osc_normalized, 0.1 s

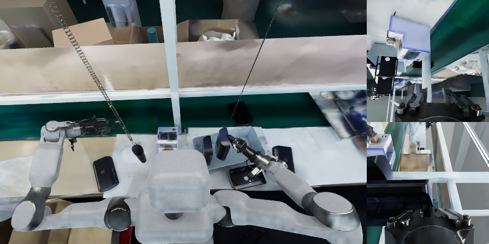R 362 -269 295, 72 69 -1, 1 1 100, 13. L 452 308 305, 35 -85 -39, 92 38 1, 30. Camera -91 -48 1183, 52 0 -85, -4 -100 -2

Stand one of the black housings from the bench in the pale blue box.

[0.019, 0.018, -0.108, 0.000, 0.000, 0.000, 1.00, 0.000, 0.000, 0.000, 0.000, 0.000, 0.000, 0.31]
